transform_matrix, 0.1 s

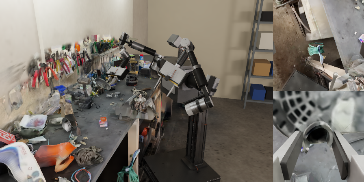R 574 -23 247, 70 50 -51, 57 -82 -3, 28. L 358 425 325, 57 0 -82, 50 -79 35, 82. Camera 948 1616 805, -32 -88 -34, -94 34 0
right matrix: 0.436 0.568 0.699 0.574 0.266 -0.823 0.502 -0.023 0.860 -0.033 -0.510 0.247; gripper: 0.028
left matrix: 0.649 0.505 0.569 0.358 0.616 -0.788 -0.004 0.425 0.446 0.353 -0.822 0.325; gripper: 0.082

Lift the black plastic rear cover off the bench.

right matrix: 0.436 0.595 0.675 0.564 0.128 -0.784 0.608 0.046 0.891 -0.179 -0.418 0.259; gripper: 0.012
left matrix: 0.649 0.504 0.570 0.358 0.616 -0.788 -0.005 0.425 0.446 0.354 -0.822 0.325
